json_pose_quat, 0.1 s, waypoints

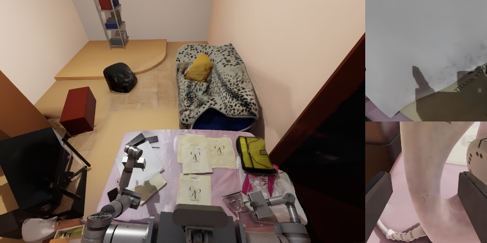R 230 -328 104, -17 93 -34, 98 18 0, 44. L 460 426 104, 1 2 -100, 1 -100 -2, 80. Camera -58 43 1238, 68 4 -74, 6 -100 0
{"right": {"position": [0.230, -0.328, 0.104], "rotation": [0.441, -0.523, -0.628, -0.370], "gripper": 0.044}, "left": {"position": [0.460, 0.426, 0.104], "rotation": [0.010, -1.000, -0.005, -0.006], "gripper": 0.080}}

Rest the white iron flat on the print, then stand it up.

{"right": {"position": [0.229, -0.321, 0.102], "rotation": [0.440, -0.525, -0.626, -0.372]}}
